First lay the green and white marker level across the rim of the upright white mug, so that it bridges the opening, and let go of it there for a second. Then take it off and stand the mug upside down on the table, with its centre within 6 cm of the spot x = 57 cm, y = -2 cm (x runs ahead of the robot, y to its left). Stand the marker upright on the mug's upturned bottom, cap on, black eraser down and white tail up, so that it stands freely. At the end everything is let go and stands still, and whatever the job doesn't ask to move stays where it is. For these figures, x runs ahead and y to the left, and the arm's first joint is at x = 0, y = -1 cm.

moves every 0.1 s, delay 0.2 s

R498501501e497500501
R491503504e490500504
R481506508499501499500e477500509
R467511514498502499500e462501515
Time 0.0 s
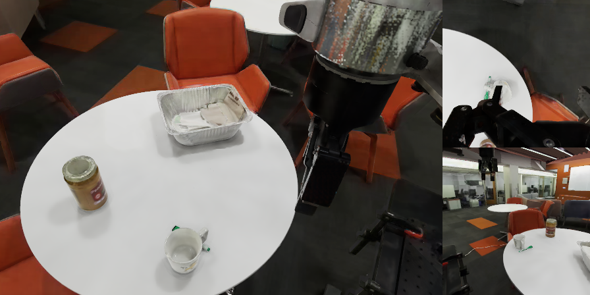C546 R533574304499599490468490406088e649481291

R454518522498504498500e446503521
R442527529498505497500e431508527
R434538536498506496500e419514532
R428549542499506495500e410523535
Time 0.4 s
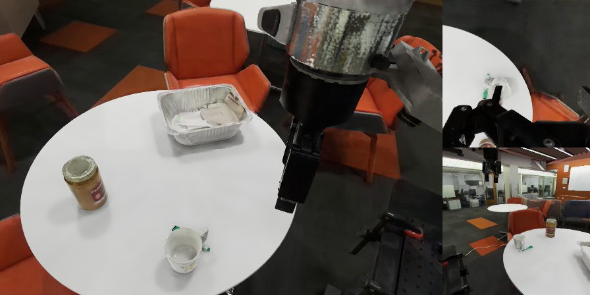C546 R523578309500599487465488407088e637483296

R425561545499507495500e405533537
R425572548500508494500e403544538
R428582552501508494500e405555538
R434591555502508494500e409564537
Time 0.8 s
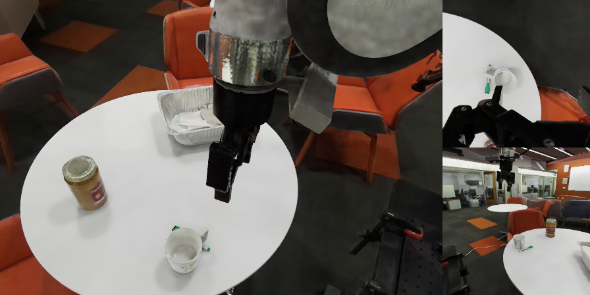C546 R507592319503599485459487410088e618489304

R441598555503508494500e416573535
R450602554504508494500e424579531
R458602551504507494500e434582528
R466599547505506495500e444583523
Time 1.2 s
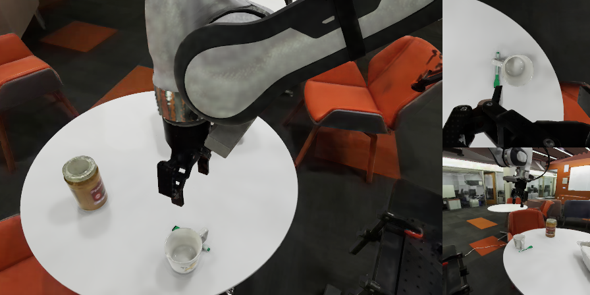C546 R493620333508599485452490413088e595505313

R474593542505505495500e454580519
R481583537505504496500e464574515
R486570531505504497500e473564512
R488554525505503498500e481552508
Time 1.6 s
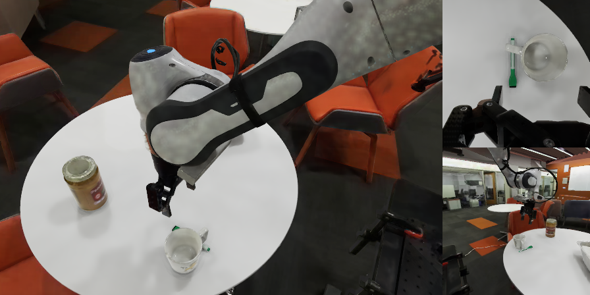C546 R487652345514598486447496415088e580527320

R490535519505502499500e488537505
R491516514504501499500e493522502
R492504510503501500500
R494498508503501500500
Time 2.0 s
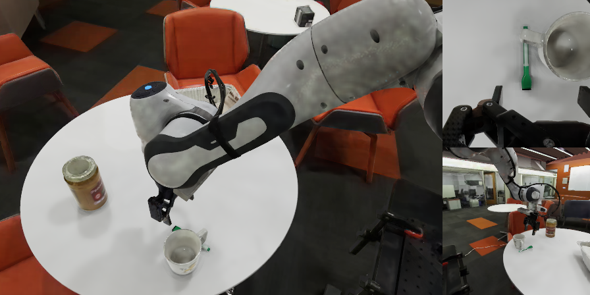C546 R486665349515598488446498416088e575538322

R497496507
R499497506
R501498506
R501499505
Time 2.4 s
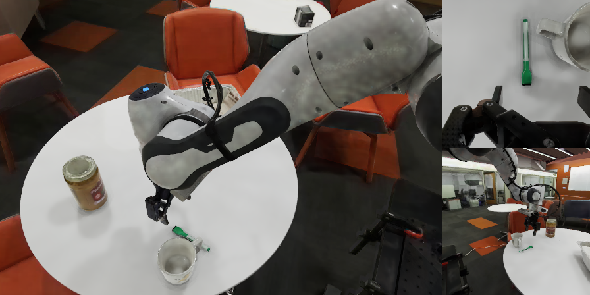C546 R484664350514598489445498416088e575540322

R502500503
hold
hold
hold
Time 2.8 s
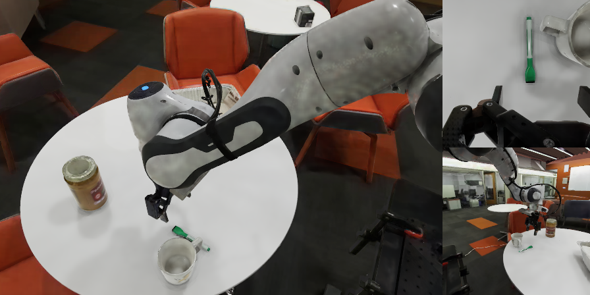C546 R485664351515598490445500417088e575540322

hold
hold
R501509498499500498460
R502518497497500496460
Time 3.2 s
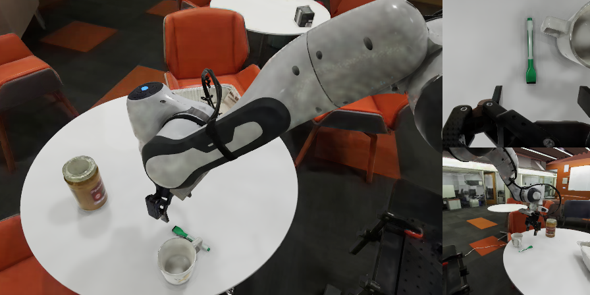C546 R485664351515598490445500417088e574541322

R503532496496500494460
R502543496495500493460
R501549495494500493469
R500552494494500495479
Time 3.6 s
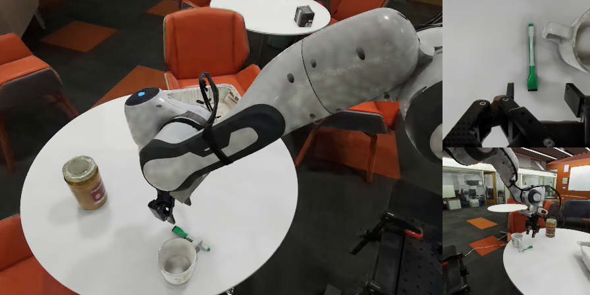C546 R487669350521597488445502416052e573547323

R499547494496500497490
R499541494496500500500
R498531494497500501500
R498522494497500502500
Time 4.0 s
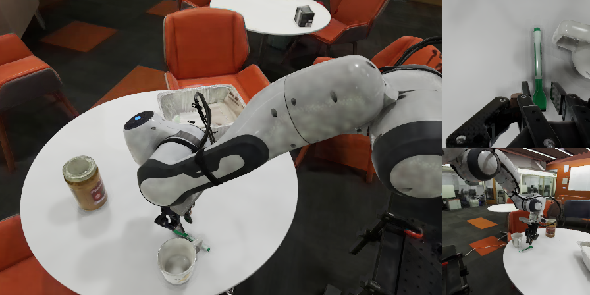C546 R490684349528595485445503416032e572561323

R496514495497500502500
R496510495498500502500
R495506496498500503500
R495503496498500502500
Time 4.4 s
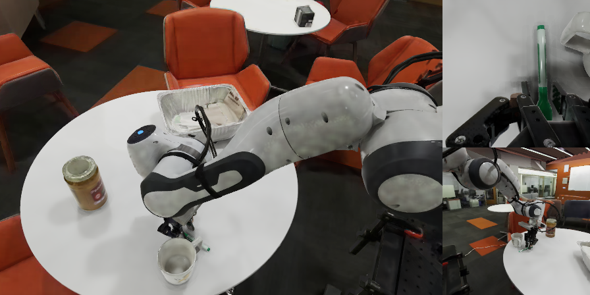C546 R491690348528595485445503416032e572567323

R495501497498501503500
R495501498498501503500
R495501498498501503468
R495501498498501503468
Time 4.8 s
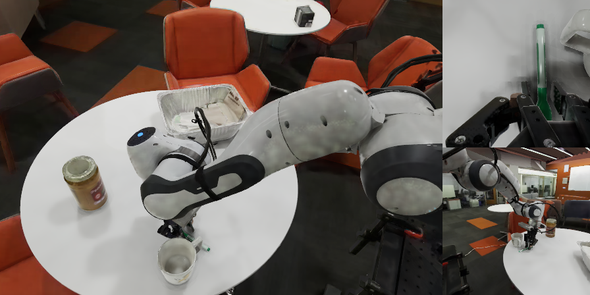C546 R491691348528595485446503416030e572568323

R496501497498501502472
R497501497497501502482
R498501497497501502488
R498501498498501501488
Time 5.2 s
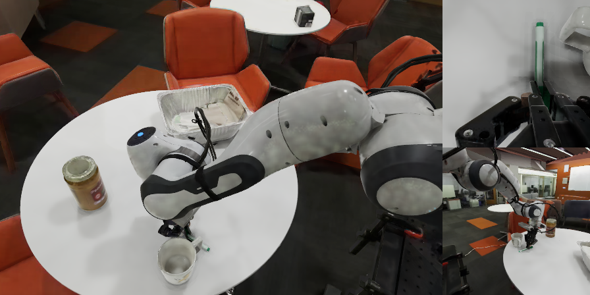C546 R490691348527595485445502416011e572568323

R500501499498500501488
hold
hold
hold
